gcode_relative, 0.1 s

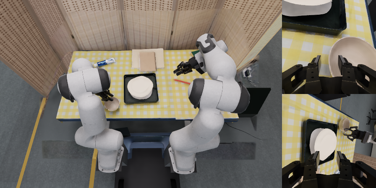R 471 -213 282, -15 75 -64, -13 63 77, 34. L 387 281 57, -8 -65 -75, -97 -11 21, 34. Camera -198 3 1233, 46 3 -89, 2 -100 -2

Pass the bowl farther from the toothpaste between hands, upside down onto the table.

T1 G91 G1 X0.0 Y0.0 Z0.0 A0.0 B0.0 C0.0 S34.2
T2 G91 G1 X0.0 Y0.0 Z0.0 A0.0 B0.0 C0.0 S34.3
